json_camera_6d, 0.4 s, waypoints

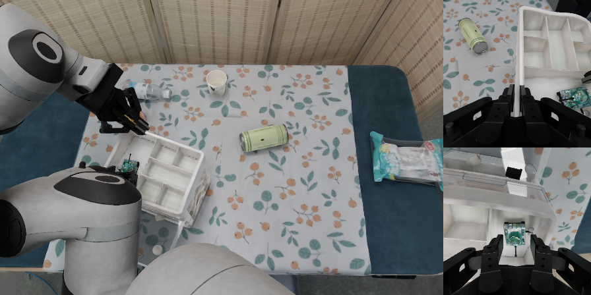R -232 59 653, 6 -11 99, -98 -18 4, 38. L -197 -49 689, 56 51 65, -36 86 -36, 8. Camera 862, -1 -39 -92
{"right": {"position": [-0.232, 0.059, 0.653], "rotation": [-0.178, 0.977, 0.117, -0.982, -0.185, 0.044], "gripper": 0.038}, "left": {"position": [-0.197, -0.049, 0.689], "rotation": [0.746, 0.036, -0.665, -0.365, 0.857, -0.363], "gripper": 0.008}}

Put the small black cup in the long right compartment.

{"right": {"position": [-0.253, 0.122, 0.625], "rotation": [-0.209, 0.966, 0.149, -0.976, -0.216, 0.029], "gripper": 0.044}, "left": {"position": [-0.197, -0.049, 0.689], "rotation": [0.745, 0.036, -0.666, -0.366, 0.856, -0.364], "gripper": 0.000}}
